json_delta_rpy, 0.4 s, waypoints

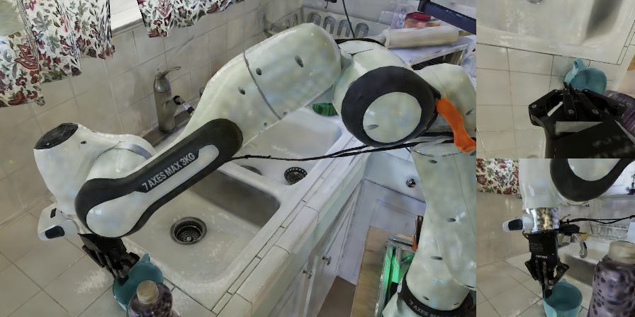R 592 243 51, -12 1 -99, -99 9 12, 5. Camera 194 579 733, 30 -72 -62, -92 -39 0

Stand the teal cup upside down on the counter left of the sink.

{"arm": {"position": {"x": -0.4, "y": 1.0, "z": -2.1}, "rotation": {"roll": 0.4, "pitch": 0.1, "yaw": -0.2}, "grip": 0.04}}
